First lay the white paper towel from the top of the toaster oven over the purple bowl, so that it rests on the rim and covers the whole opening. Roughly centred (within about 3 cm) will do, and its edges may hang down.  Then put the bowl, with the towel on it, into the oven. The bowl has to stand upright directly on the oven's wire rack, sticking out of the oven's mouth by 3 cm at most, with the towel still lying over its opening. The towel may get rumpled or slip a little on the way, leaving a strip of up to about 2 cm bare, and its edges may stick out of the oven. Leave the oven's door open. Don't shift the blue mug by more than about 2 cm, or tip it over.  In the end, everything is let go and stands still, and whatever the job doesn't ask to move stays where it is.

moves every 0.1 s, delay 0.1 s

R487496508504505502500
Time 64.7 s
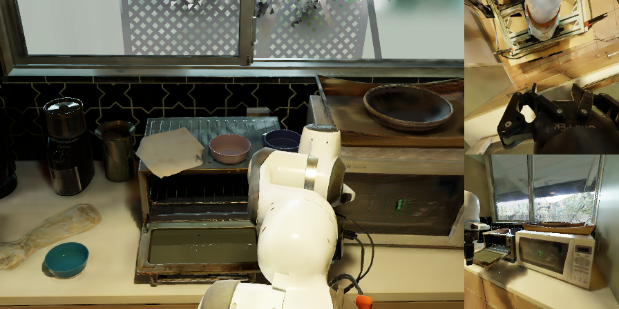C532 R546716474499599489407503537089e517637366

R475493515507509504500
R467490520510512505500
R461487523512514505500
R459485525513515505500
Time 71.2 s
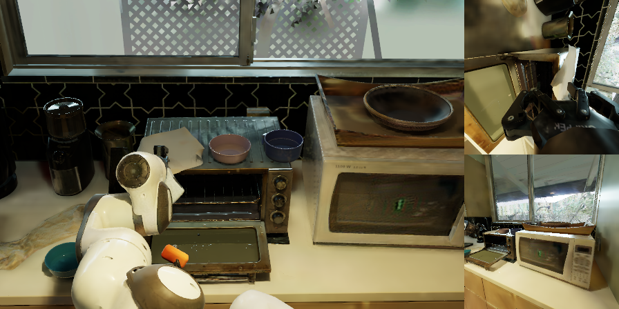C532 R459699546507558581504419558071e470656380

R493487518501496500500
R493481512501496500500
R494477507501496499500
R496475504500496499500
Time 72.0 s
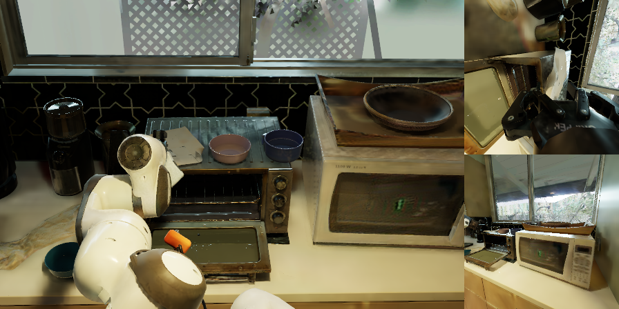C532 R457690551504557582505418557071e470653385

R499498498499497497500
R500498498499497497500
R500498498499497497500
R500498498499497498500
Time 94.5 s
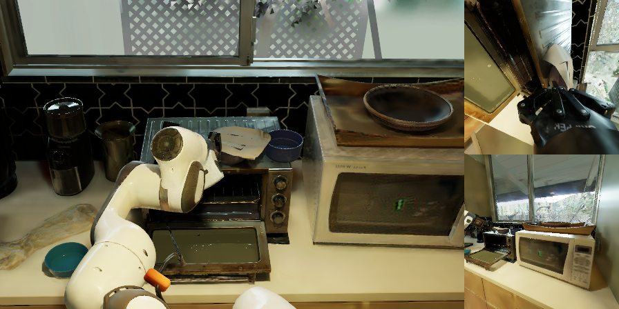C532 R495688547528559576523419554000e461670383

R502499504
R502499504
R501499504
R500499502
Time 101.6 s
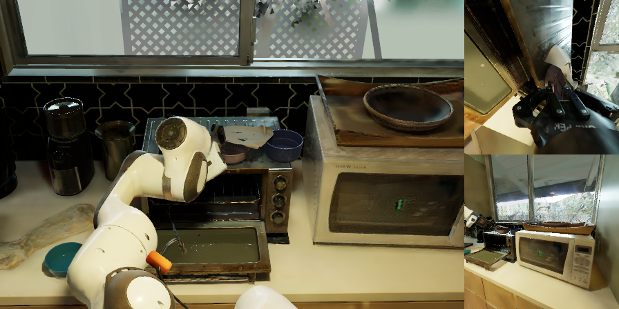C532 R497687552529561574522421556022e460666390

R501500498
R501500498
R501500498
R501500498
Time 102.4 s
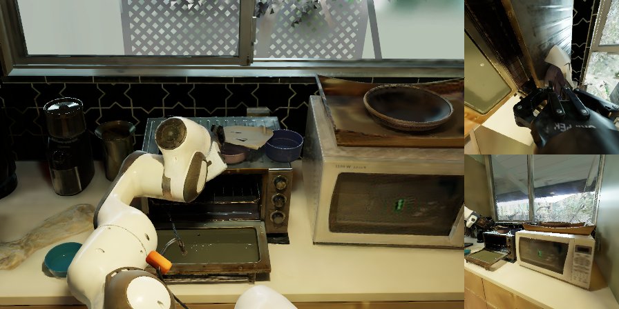C532 R496687552529561574521420557014e460666390

R501500498500500500492
R501500498500500500495
R501500498500500500495
R500500498500500500495
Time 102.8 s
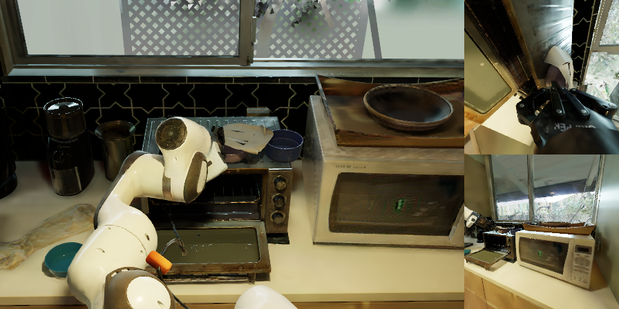C532 R497687552529561574521420557006e460666389

hold
hold
hold
hold
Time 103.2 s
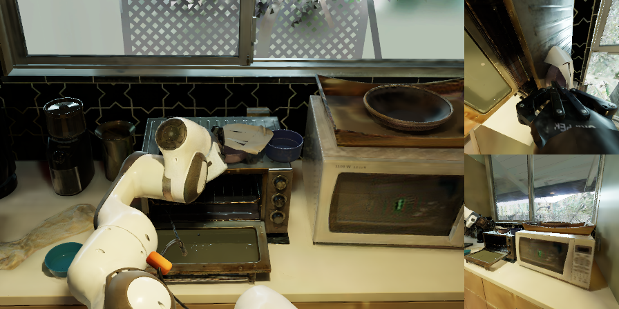C532 R497687552529561574521421557006e460666389

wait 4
R499492496
R498485492500498501495
R495480483500496501495
R492480476499495501495
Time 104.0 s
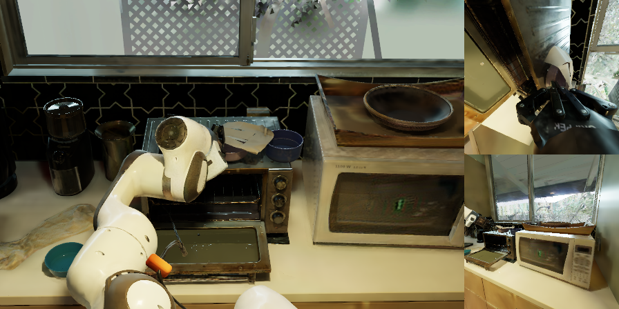C532 R497684551528560575521420556006e460666387

R489489465498493500495
R486497457497492500495
R488503459497493500495
R488505456497493499495
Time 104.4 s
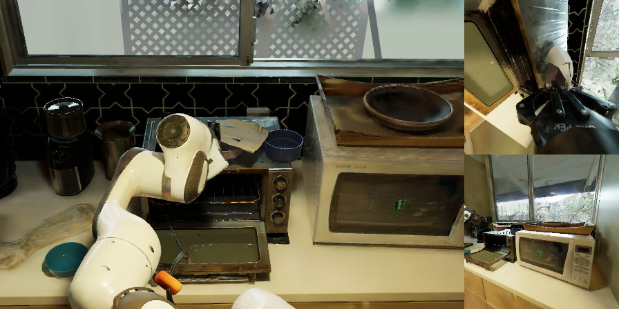C532 R493680542522561577518420558006e465667378

R489506455497494499495
R492506460497495499495
R491505458497494499495
R491505457497494499495
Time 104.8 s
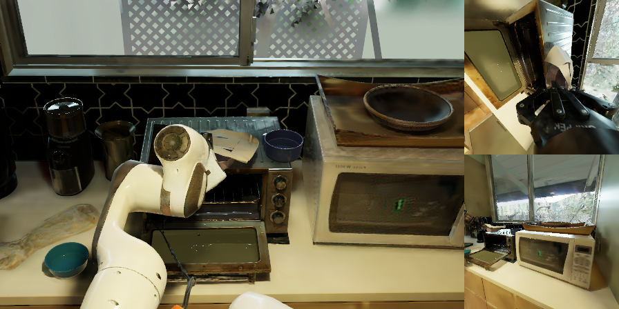C532 R488680530515562577514422561006e471671366

R493505461497494499495
R492505458497494499495
R491505456497493499495
R492505461498494499495e537514467
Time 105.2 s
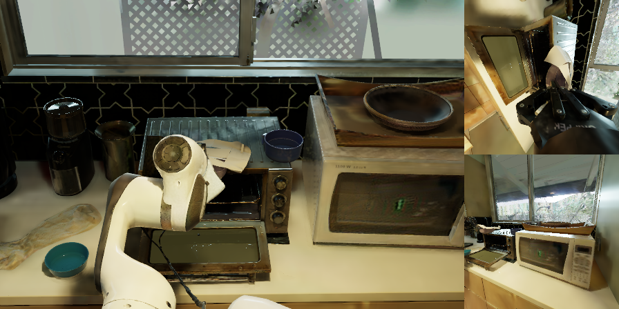C532 R484681518510564576509423564006e479676355

R492508459498493499495e544513465
R491513457497493500495
R492514462497494501495
R494524468497496501495
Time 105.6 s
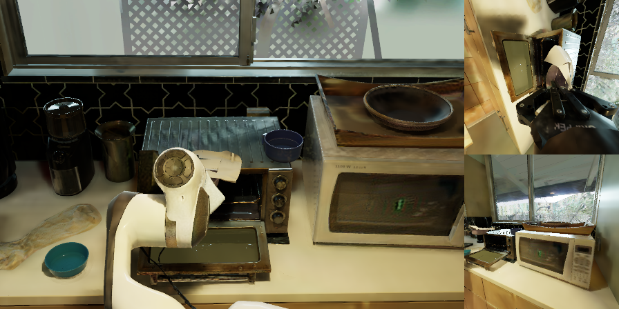C532 R480683507503566575502425566006e490680346

R497533475498498500495e544511478
R501542485499500500495e540504483
R503549492
R504550500501500500495
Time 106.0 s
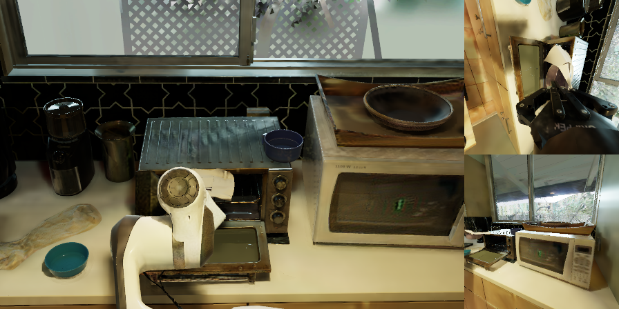C532 R478692499499568573498427568006e501684340

R503548504e524484497
R501536506e517480501
R501530511502500502495
R499525514503500503495
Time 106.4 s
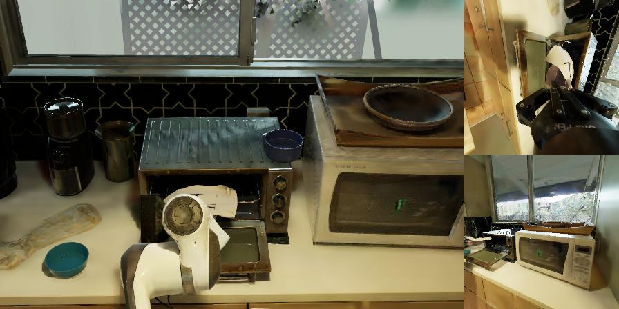C532 R481704499499567574496426567006e508684337

R499523516504500503495
R499519513503500502495
R499514512503499501495
R498510512503499501495e490481509
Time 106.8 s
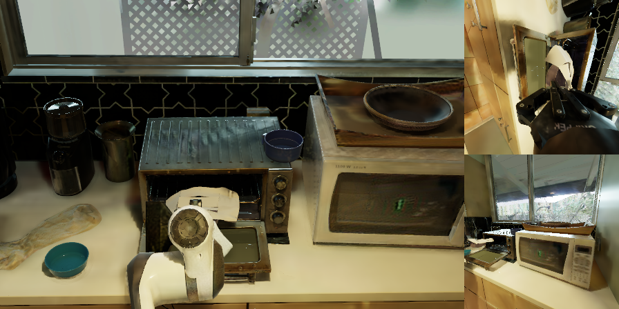C532 R482709502498564577498423564006e509678339

R498507512503499500495e487484509
R500506513503499500495
R502504514504500499495
R502504515503500499495e482483512
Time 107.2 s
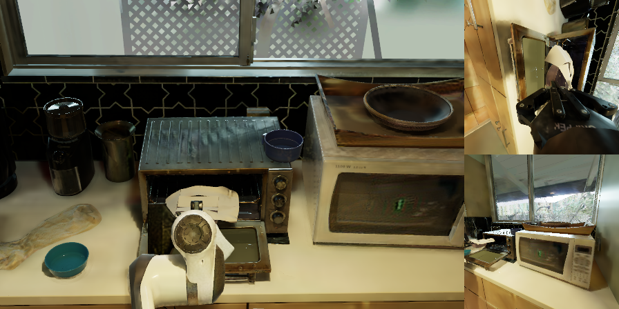C532 R482710504497561579498421561006e508675340

R502505513503500499495e482484512
R500504511
R498503508
R496502506
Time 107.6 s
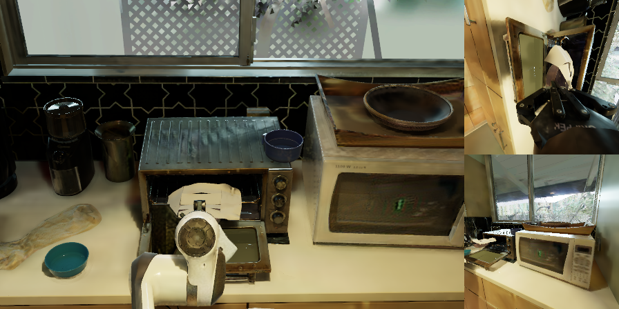C532 R484711506497559581498419559006e505673341

R495502505
R495501505
R496501505
R496501504
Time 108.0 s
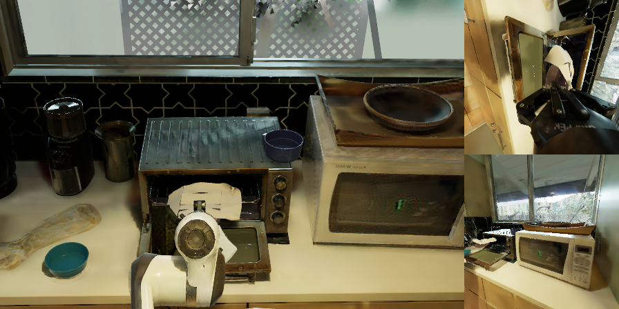C532 R483711507497559581498419558006e505673342

R497500503
R498500502
hold
hold
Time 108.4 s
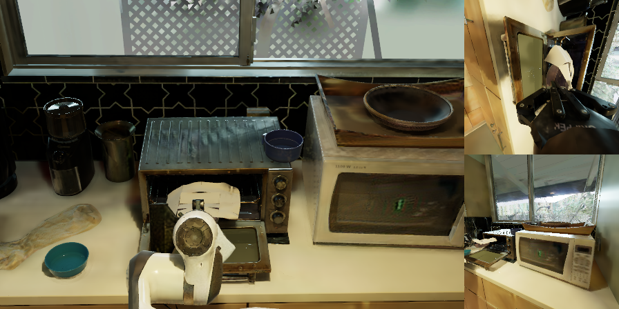C532 R483711508497559581498419559006e503671344

hold
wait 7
R500499511
R500500524
R500501535
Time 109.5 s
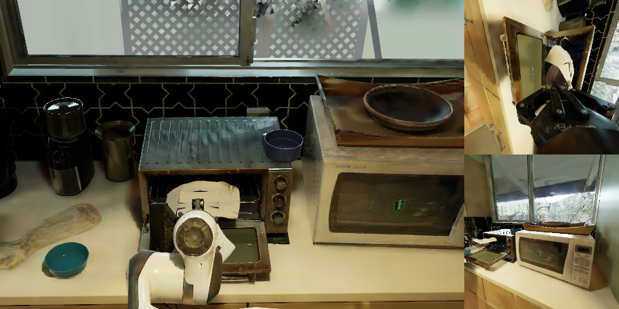C532 R483710509497558582497418558006e502669345

R499505542
R497507545496501501495e465435567
R495508545496501502495e471439569
R493507543497501502495
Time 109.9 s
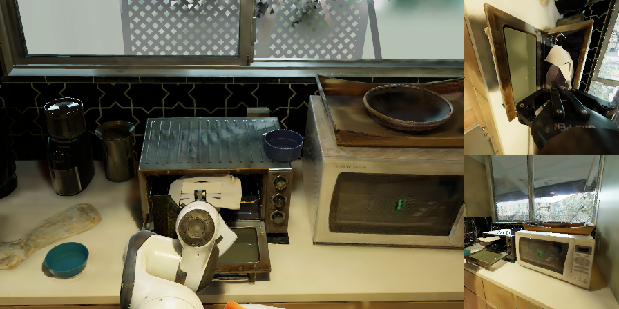C532 R484710518498557582496418557006e495657356

R492506542497500502495
R491506540497500502495
R491505540498499502495
R492504540
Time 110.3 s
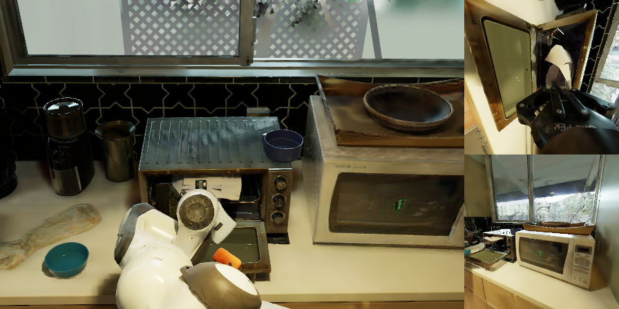C532 R484710529498558582497418558006e489645372

R492504538e499468560
R493504531
R493503528
R493501523
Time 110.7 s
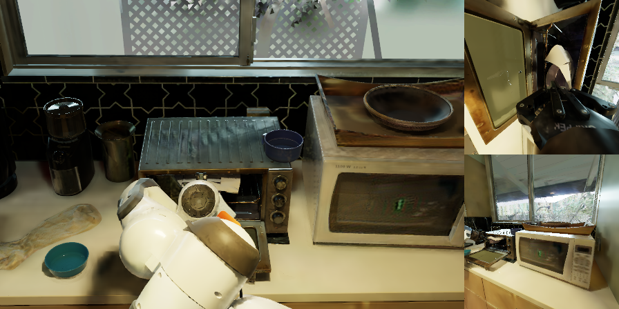C532 R483711538497559581497419559006e487638385

R492500520
R493500518
R494500514e498495517
R494502513499500501495e499495516
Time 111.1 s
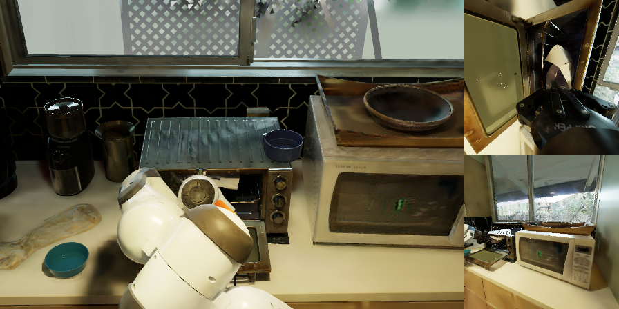C532 R483712542497559581497419559005e485637391

R494504512
R495506511
R495506510498500501495
R495504508e499497512
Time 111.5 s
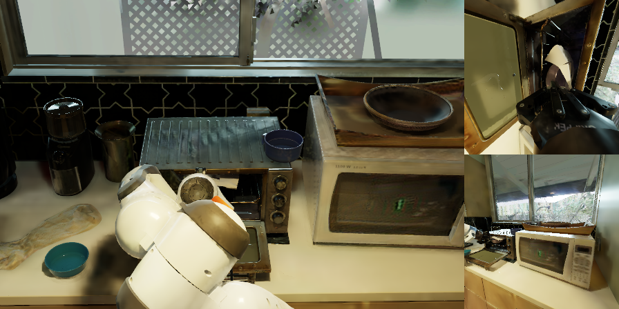C532 R483713544498559581498419559005e484637394

R495502507
R495501506
R495501505
R495501505
